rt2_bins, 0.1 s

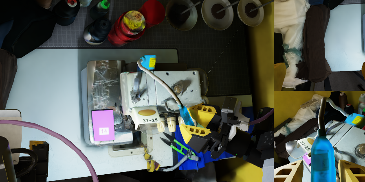R 320 -177 257, 45 82 -35, 75 -56 -36, 39. L 278 205 301, 46 0 -89, 2 -100 1, 93. Camera 306 215 951, 10 -36 -93, -2 -93 36

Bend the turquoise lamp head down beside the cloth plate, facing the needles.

0 129 129 128 128 127 128 149 128 128 128 128 128 128 0
